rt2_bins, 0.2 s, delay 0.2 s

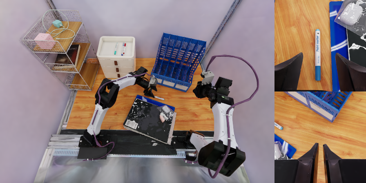R 294 -349 195, 79 21 -58, 25 -97 0, 9. L 343 -108 67, -33 -86 -38, -94 35 2, 56. Camera -114 11 860, 51 2 -86, 2 -100 -1

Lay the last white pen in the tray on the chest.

0 128 128 128 128 128 128 231 128 124 116 129 129 129 175
